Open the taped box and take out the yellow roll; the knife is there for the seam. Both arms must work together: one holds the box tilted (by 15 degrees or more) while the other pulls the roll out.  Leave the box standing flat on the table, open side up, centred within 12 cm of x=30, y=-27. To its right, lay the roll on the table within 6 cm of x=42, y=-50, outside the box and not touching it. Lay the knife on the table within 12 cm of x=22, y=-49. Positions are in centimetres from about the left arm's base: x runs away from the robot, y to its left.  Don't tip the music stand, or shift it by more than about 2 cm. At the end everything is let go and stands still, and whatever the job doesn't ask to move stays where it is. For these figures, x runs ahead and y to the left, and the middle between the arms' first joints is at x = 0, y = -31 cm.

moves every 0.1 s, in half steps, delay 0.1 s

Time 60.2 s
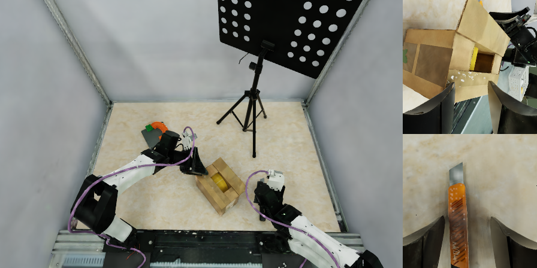C557 R562738325515563576598498482060 L497709338585553506552419473040

R486396482473476505500 L490518489492498507500
R483422470465470503500 L490518489492500507500
R472446467459462507500 L490518489492500507500
R458454467455456510500 L490518489492500507500
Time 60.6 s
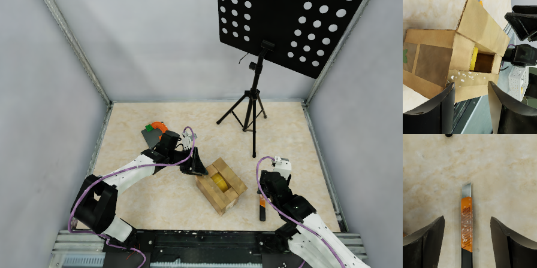C557 R561719327509566574599502487060 L497709338585553506552419473040

R448462469456452514500 L490518489492500507500
R442462468456448519500 L490518489492500507500
R435464469457446522500 L490518489492500507500
R429460468456446523500 L490518489492500507500
